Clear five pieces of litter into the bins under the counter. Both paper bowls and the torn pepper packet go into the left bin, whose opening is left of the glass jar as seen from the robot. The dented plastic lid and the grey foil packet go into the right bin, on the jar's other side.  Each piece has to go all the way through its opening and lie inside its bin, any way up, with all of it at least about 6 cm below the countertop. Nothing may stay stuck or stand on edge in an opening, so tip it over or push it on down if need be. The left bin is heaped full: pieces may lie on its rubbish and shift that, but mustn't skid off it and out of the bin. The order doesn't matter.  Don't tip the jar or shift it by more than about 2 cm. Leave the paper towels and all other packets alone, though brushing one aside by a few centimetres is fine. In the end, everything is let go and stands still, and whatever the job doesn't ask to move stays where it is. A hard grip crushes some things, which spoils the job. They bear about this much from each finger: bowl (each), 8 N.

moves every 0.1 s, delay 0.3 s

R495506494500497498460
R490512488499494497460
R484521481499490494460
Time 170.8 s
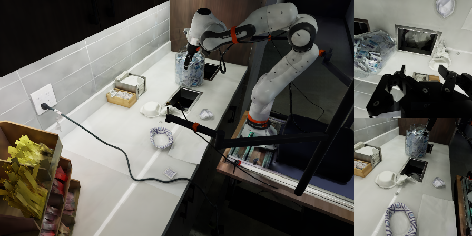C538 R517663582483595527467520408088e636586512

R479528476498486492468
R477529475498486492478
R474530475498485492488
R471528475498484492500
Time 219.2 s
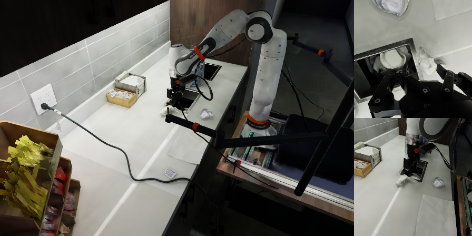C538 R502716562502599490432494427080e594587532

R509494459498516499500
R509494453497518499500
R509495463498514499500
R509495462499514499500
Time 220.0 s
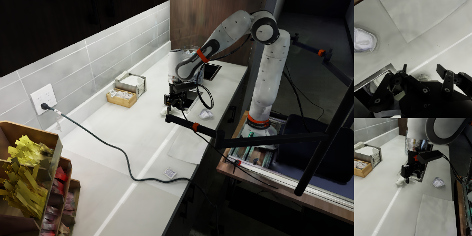C538 R500715538502598482415492448080e597586527

R507495463499516500500
R506496458499518500500
R506497467500514501500
R506497466500515501500
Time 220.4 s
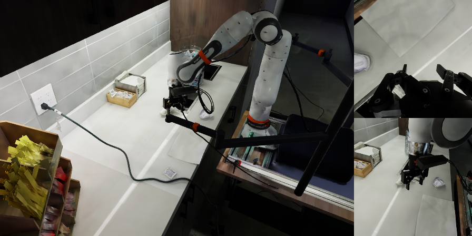C538 R500714526501598478409492459080e599586525

R506497465499517501500
R505497460498518500500
R506497469500515501500
R505498468500515501500
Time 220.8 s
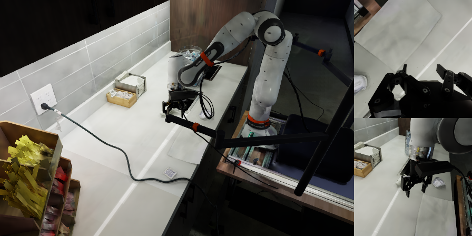C538 R500713513500597475405493471080e600585523

R505499466499517500500
R505499460498518500500
R505499470499515500500
R505501469500515500492
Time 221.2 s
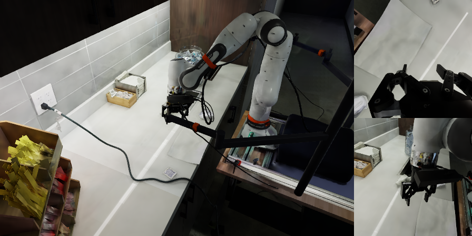C538 R499713502498596472401493484080e600585521

R504502467499517500492
R503504461499519500494
R503504470499515500500
R502506469499515500500
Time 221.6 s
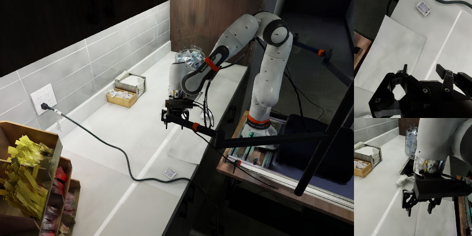C538 R499712490496595469400494497075e600585519

R501508467498517500500
R500509461498518500500
R501509469499515500500
R500509468499515500500
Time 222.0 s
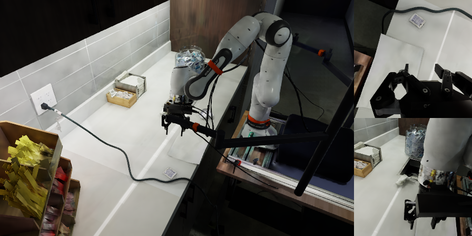C538 R499712478492594467401496511072e600585517

R498509466498517499500
R497509460497518499500
R497508467497515500500
R496508467497514500500
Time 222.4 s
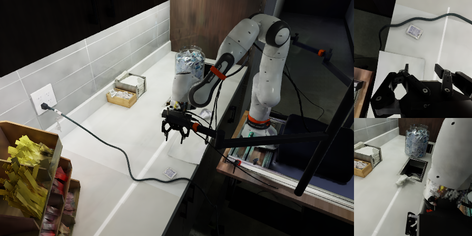C538 R499714467489594466403497524072e598586516

R495507469497514500500
R494506469497514500500
R495506471498513500500
R495505476499511500500
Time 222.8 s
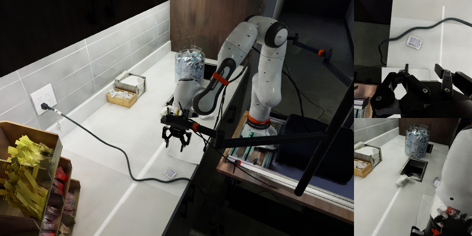C538 R499716456486593465407499536072e594587514

R496504485500508501500
R495504489500506501500
R496503491500506501500
R496503491500506501500
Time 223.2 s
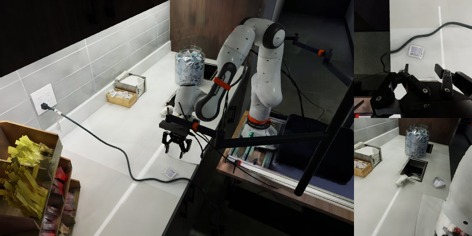C538 R498717448483592464411502546072e591589512

R496503490500505501500
R497503490501505502500
R497503490501505502500
R497503492501505502500
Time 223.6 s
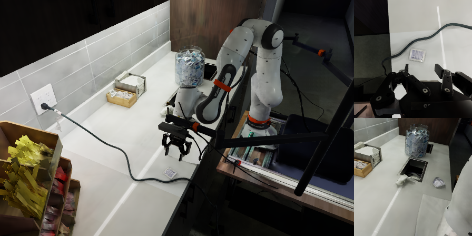C538 R498718445483591463413503550072e589589512

R497502495501504501500
R496502499501503501500
R496501501501502502500
R497501501501502502500
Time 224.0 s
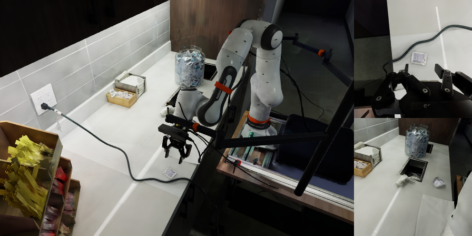C538 R498718441482591463415504552072e588590511

R497501501501502502500
R499501501
hold
hold
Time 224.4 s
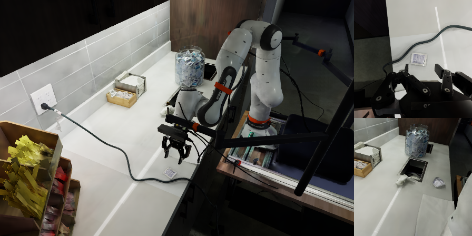C538 R497718441481591464415503553072e587590511

R501501502
R502501502
R502501502
R502500502
